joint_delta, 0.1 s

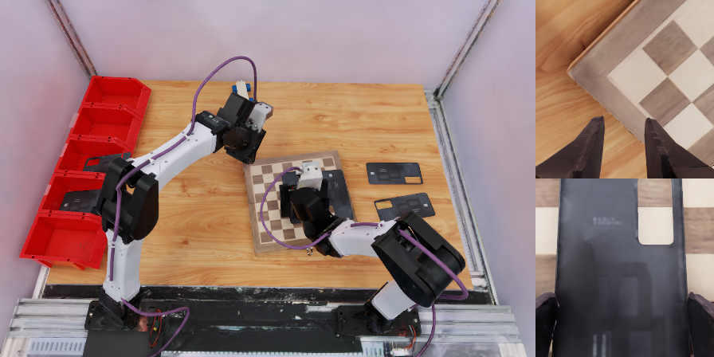R joints 42 89 29 27 28 18, 319 -118 44, 86 14 -48, 16 -99 0, 76. L joints -32 118 99 -38 5 -1, 411 25 102, 40 -36 -84, -56 -82 9, 23. Camera -157 -26 992, 49 0 -87, 2 -100 1

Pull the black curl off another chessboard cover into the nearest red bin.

R500512491460491500493 L467546567493562626501
